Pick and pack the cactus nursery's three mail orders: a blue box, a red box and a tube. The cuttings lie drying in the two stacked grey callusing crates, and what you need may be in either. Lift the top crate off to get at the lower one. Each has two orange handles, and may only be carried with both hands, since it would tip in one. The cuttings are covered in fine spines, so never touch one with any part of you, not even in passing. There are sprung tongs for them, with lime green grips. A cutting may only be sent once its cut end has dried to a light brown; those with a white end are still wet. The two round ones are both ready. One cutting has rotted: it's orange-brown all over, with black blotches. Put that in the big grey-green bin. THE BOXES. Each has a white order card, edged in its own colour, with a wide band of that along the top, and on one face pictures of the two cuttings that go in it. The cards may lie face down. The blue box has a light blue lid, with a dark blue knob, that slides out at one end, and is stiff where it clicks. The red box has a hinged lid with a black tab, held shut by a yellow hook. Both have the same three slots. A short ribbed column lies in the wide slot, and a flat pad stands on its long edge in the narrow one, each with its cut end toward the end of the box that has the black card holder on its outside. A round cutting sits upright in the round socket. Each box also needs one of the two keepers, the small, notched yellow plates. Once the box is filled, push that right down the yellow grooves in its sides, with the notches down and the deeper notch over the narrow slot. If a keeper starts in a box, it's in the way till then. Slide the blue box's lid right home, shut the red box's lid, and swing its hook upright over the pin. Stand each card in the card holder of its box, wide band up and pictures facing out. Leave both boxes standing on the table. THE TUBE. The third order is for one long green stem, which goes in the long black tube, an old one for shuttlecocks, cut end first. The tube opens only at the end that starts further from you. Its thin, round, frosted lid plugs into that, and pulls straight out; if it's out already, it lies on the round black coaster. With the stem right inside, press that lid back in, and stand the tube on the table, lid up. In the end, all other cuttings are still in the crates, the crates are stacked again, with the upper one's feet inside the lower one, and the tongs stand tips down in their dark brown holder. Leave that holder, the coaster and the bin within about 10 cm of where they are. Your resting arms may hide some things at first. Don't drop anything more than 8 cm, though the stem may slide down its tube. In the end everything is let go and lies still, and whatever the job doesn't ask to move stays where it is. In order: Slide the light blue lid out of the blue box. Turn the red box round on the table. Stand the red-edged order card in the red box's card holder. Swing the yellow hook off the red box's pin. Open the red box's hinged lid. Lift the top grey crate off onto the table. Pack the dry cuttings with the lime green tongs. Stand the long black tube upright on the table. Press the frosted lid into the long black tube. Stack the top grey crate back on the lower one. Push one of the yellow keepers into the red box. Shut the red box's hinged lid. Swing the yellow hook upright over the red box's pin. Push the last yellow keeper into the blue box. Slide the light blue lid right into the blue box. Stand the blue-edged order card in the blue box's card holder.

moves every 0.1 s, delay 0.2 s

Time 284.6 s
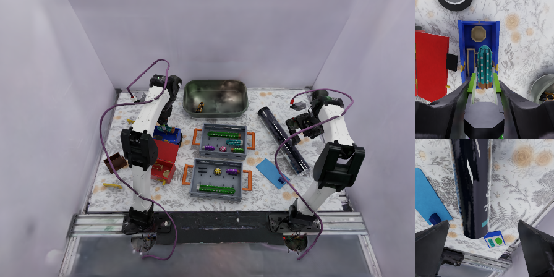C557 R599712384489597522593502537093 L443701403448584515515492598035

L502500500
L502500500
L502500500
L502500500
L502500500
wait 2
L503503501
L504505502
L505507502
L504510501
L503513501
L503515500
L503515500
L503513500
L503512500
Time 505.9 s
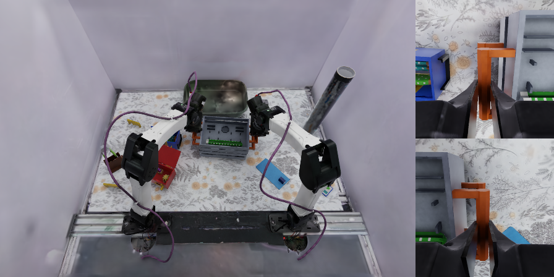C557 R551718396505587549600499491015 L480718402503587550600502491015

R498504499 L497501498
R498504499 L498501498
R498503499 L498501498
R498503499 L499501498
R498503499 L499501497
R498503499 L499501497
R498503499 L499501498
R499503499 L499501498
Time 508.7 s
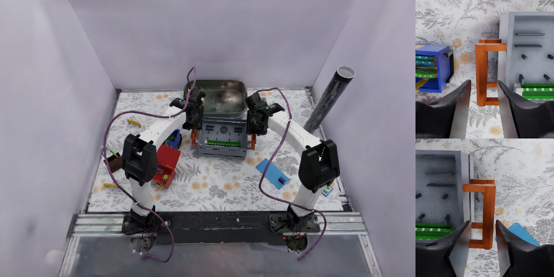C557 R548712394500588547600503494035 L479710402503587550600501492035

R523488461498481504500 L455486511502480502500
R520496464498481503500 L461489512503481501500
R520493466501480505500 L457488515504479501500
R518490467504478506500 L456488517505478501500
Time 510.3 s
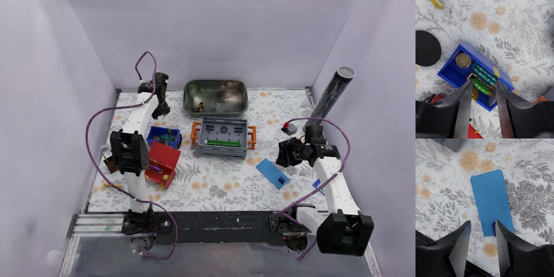C557 R573715356456576548586521546035 L436705415469585542583503555031

R506523487523485502500 L457506514502480504500
R506522487525487500500 L454511514502479504500
R505520490527487499500 L453514513502478505500
R504517492526488498500 L456514512503479505500
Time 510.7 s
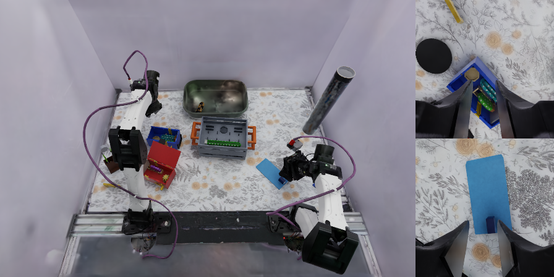C557 R577724350451567556582516554039 L425708419462584537573503568031

R500509496520489499500 L455517513503479505500
R496498502515490498500 L455519513503480505500
R494493504511491499500 L456518516504480505500
R494493503508493500500 L465513513504484505500
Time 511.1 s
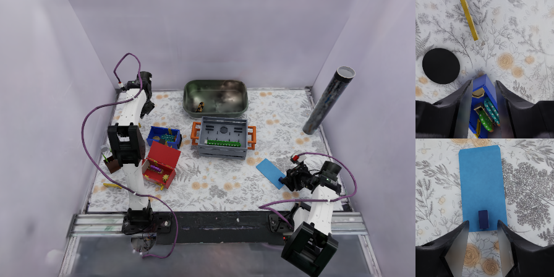C557 R580730347449558564581506559039 L414713421454584530560504580031

R494495502506495500500 L469511512504486505500
R494496501505496500500 L473508510505488505500
R495497501503497501500 L474506512505488505500
R497498500502498501500 L473507510504489505500
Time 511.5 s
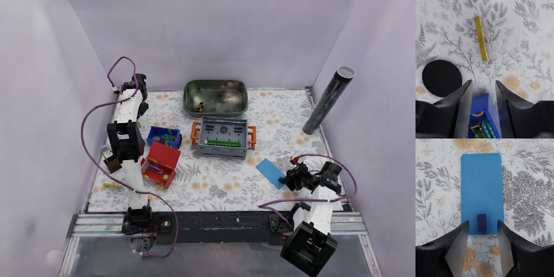C557 R579729348447555565578502562039 L407719424450583525550505586031

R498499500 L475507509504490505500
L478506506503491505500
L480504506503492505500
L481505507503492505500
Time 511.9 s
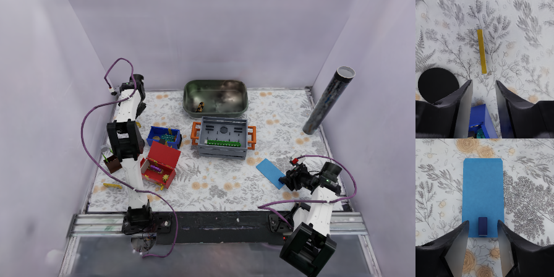C557 R578729348445553565577500564039 L403721425447582523544504590031

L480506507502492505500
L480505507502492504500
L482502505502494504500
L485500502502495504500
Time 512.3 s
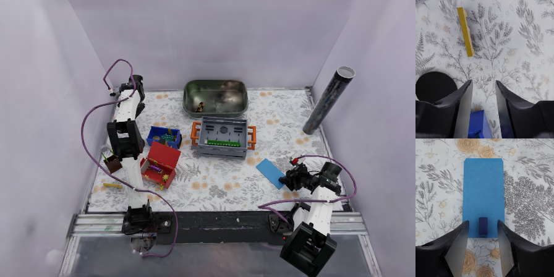C557 R578729348445553565577501564039 L401723427446581522541503591031

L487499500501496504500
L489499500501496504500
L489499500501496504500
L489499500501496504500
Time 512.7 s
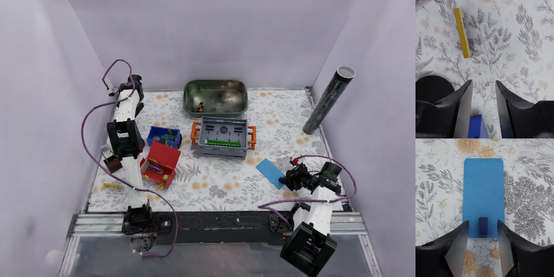C557 R578729348445553565577501564039 L400723427445581522540503592031

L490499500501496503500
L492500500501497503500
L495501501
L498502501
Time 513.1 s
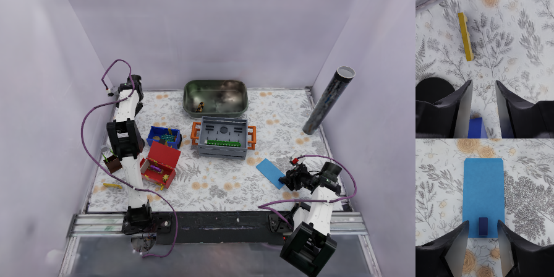C557 R578729348445553565577501564039 L397723427443579520537503593031

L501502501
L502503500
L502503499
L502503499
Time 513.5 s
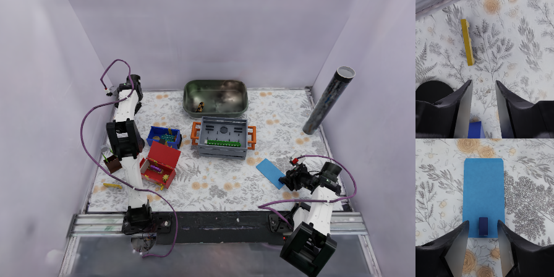C557 R578729348445553565577501564039 L396722427441578521536502593031

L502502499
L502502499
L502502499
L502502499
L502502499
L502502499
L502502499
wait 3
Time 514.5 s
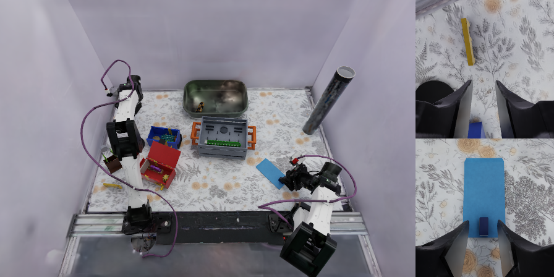C557 R578729348445553565577501564039 L397723427441578520536503593031

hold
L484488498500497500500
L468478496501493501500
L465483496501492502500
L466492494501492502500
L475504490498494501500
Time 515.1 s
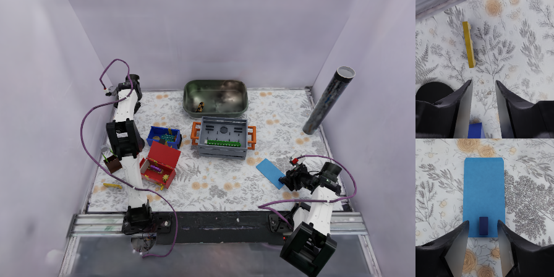C557 R578729348445553565577501564039 L392720428440578520533501594031

L485508493498496501500
L489511495498496501500
L488512495498496502500
L486510496499496502500
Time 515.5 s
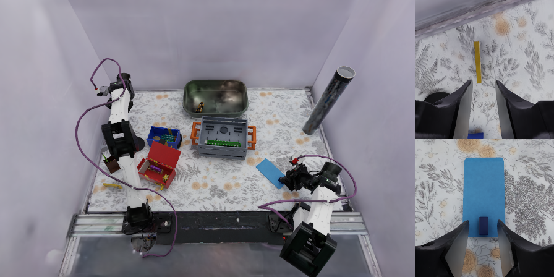C557 R578729348445553565577501564039 L387721426440578517529502596031

L485509496500496502500
L484507497501496502500
L486505498501496502500
L488500499501497502500
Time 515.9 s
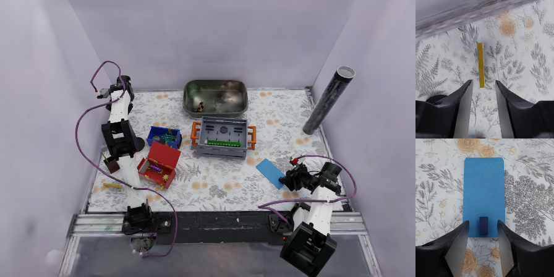C557 R578729348445553565577501564039 L385725425439578514527503596031

L491498500501497502500
L492498500501498502500
L492498499501498502500
L492497499501498502500
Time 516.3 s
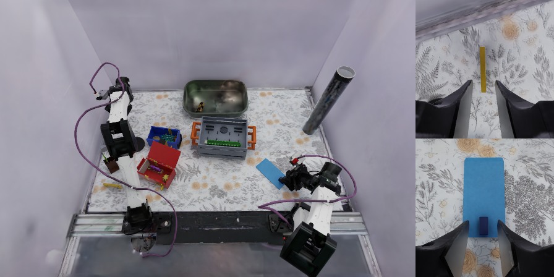C557 R578729348445553565577501564039 L384726425439578514526503596031

L493498499500498502500
L495499498
L497499499
hold
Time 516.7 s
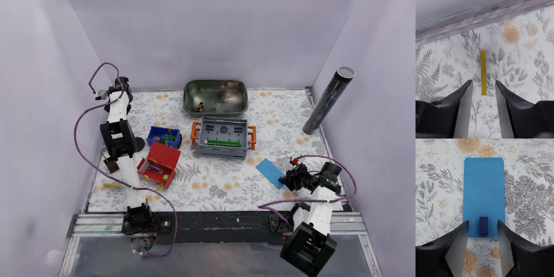C557 R578729348445553565577501564039 L382725425438577514525503597031

hold
hold
L501498501
L501497501
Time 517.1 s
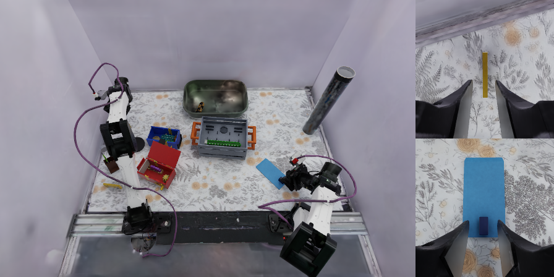C557 R578729348445553565577501564039 L382726425437577513525504597031

L501497501
L501498500
hold
hold
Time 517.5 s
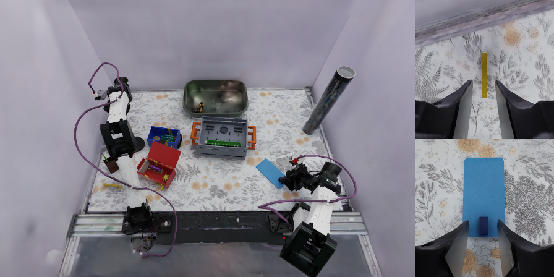C557 R578729348445553565577501564039 L382725425437577513524503597031

hold
L500508500
L500515500
L499520500
L499521500
L499517501
L498514503
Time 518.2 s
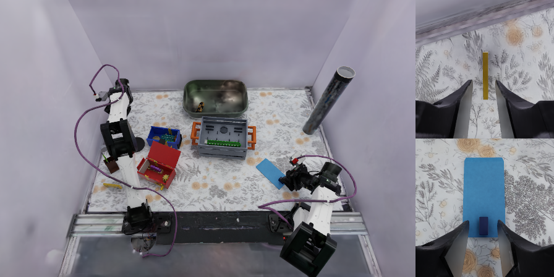C557 R578729348445553565577501564039 L382729424438577512524505597031

L498514502
L499511502
L499512501
L499512500
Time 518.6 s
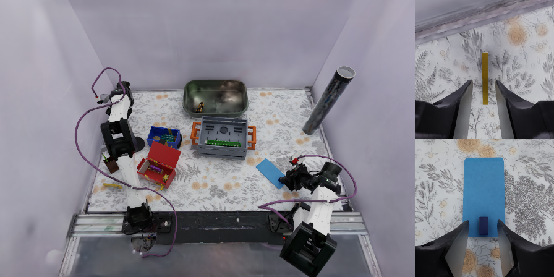C557 R578729348445553565577501564039 L382732425437577513524504597031

L499512500
L499508500
L499505501
L499505500
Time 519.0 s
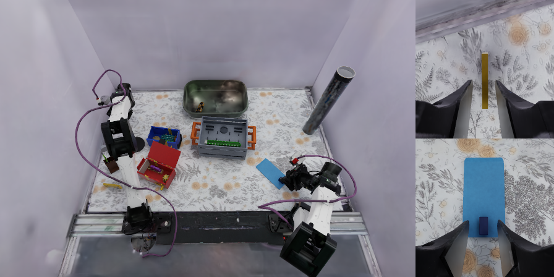C557 R578729348445553565577501564039 L382734425437577513524504597031

L499505499
L499505499
L499504499
hold
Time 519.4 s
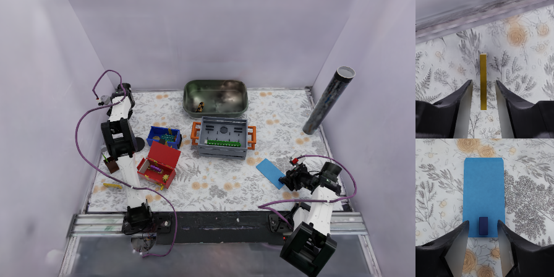C557 R578729348445553565577501564039 L382735425437577513524504597031

hold
hold
hold
hold
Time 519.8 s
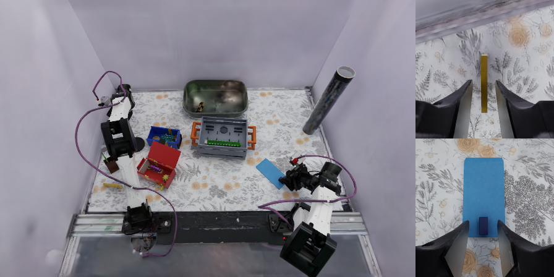C557 R578729348445553565577501564039 L382736425437577513524503597031

hold
L501499499500500500469
L501499499500500500469
L501499500500500500479
L501498500501500500493
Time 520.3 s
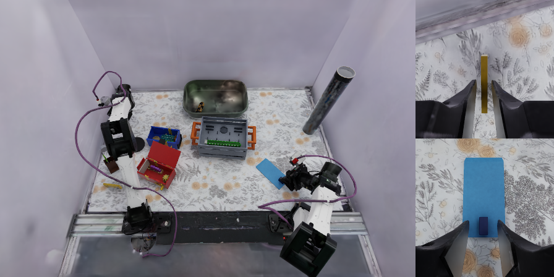C557 R578729348445553565577501564039 L382736425437577513524503597008

L501498500501500500492
L501498500501500500492
L501486500
L502473499
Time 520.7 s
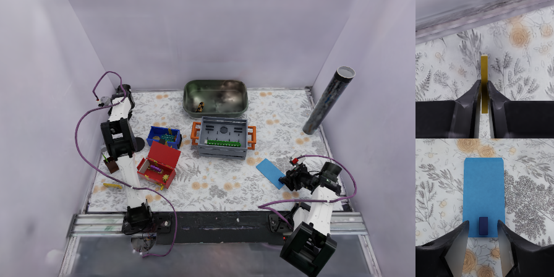C557 R578729348445553565577501564039 L382736425437577513524503597008

L507453492498505497492
L512433487496509494492
L518419480496515491492
L515430482497513493492
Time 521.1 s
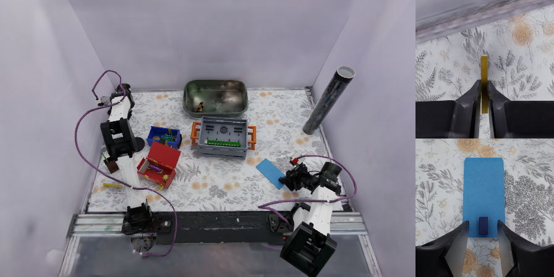C557 R578729348445553565577501564039 L383732423439578511526506596008

L517431474496516492492
L520443470494519490492
L525451465492523488492
L528461462493526487492
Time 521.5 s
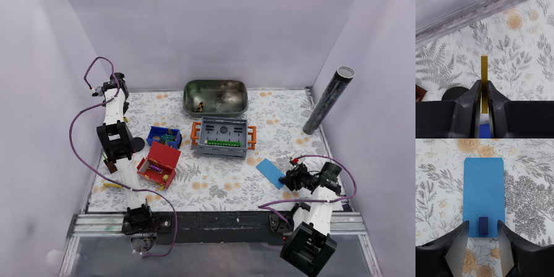C557 R578729348445553565577501564039 L386713419446583517538506592008

L530469461495528487492
L531481460496529487492
L530489464497530487492
L528493471500530488492
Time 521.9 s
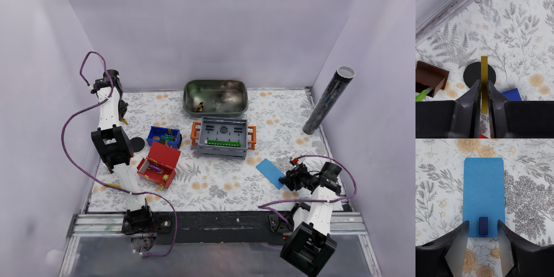C557 R578729348445553565577501564039 L394705407461590520558507581008

L528494475502531488492
L528493476505531489492
L528491476507531489492
L528490476508531489492
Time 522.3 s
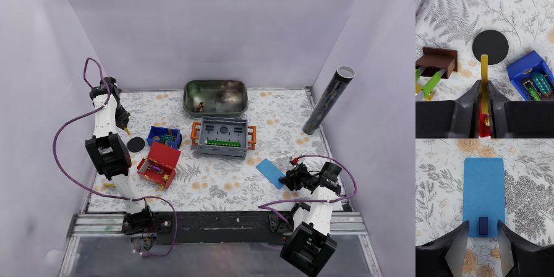C557 R578729348445553565577501564039 L401705395478594524577502563008

L528490477509531490492
L529491477510532490492
L530493476511532490492
L530493476512532490492
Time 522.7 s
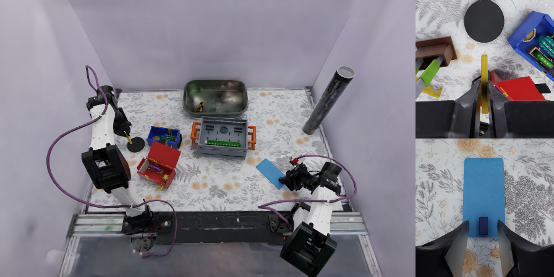C557 R578729348445553565577501564039 L408704385493595531590493542008

L529493477514531491492
L530494477515531491492
L530495477516531491492
L531501477517531491492
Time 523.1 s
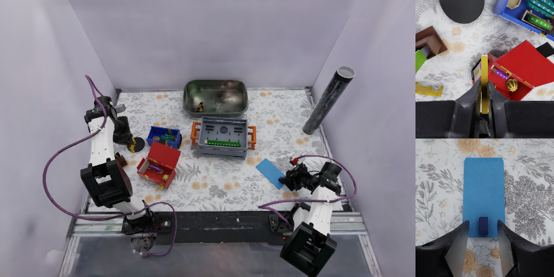C557 R578729348445553565577501564039 L415704374509592538597483517008

L531507477518531491492
L530516480518529492492
L526518485517525493492
L522517492517522494492
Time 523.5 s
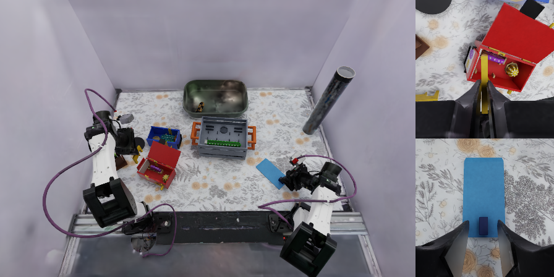C557 R578729348445553565577501564039 L422708363525586544597477491008

L517510499515517495492
L514508503513514495492
L512505505511511495492
L510506505510510495492
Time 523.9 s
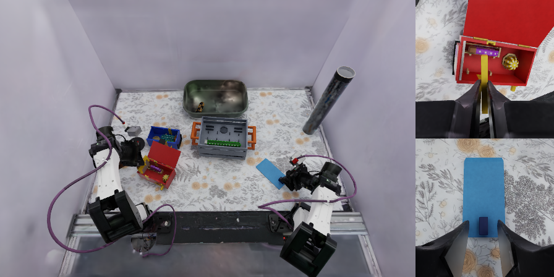C557 R578729348445553565577501564039 L426715358534582547594476475008

L510505504509508495492
L509503505508507496492
L509501505508507496492
L509501505507506496492
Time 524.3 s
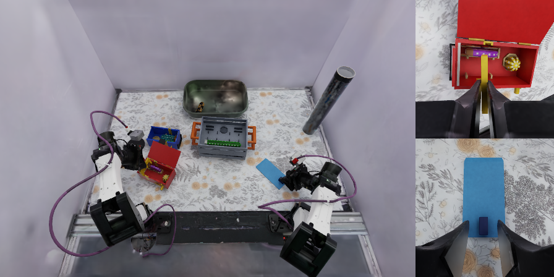C557 R578729348445553565577501564039 L428719357537579548592476469008

L509502504507506495492
L509500504506506495492
L508497505506505495492
L507495506505505496492
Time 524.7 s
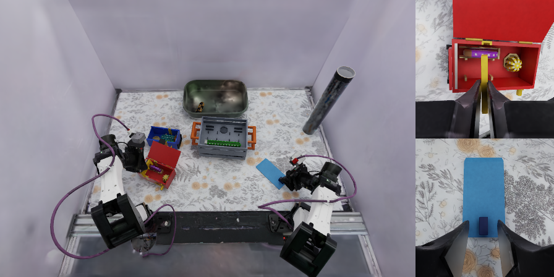C557 R578729348445553565577501564039 L428721357538578549591476467008

L507494506505504496492
L507495505504504496492
L507495505504503495492
L506495504503503496492
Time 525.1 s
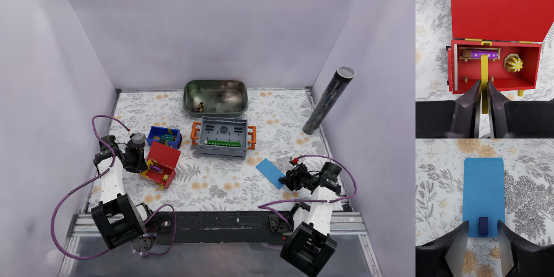C557 R578729348445553565577501564039 L428721357539577550591477465008

L505496503502502496492
L503498502
L501499502
hold
